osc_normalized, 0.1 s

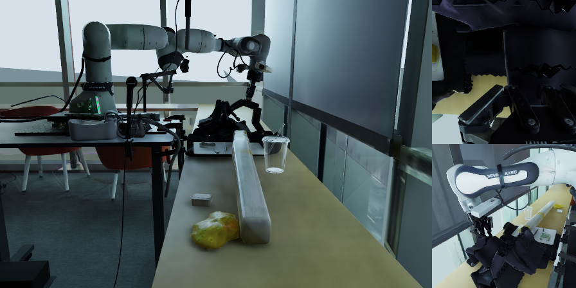R 673 260 179, -24 -12 -96, -2 99 -12, 31. Camera 512 -1566 365, 0 98 -22, 100 0 0

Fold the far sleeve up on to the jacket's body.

[0.001, -0.004, 0.001, 0.000, 0.000, 0.000, 1.00]
